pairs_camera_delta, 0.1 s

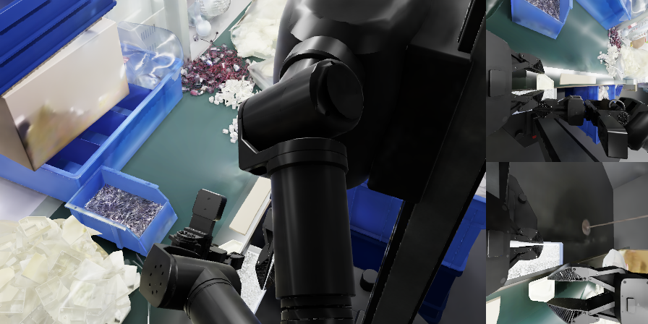R 47 262 1119, -32 95 -3, -91 -30 29, 2. L -36 189 1101, 29 7 95, 90 30 -30, 43. Camera 948, 0 -70 -71

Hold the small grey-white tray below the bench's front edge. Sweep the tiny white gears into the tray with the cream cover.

R: position x=+0 y=+0 z=+0 rotation rx=+0.0 ry=+0.0 rz=+0.1 grip=-2 | L: position x=-27 y=-6 z=-7 rotation rx=+0.0 ry=-0.6 rz=+0.4 grip=-11
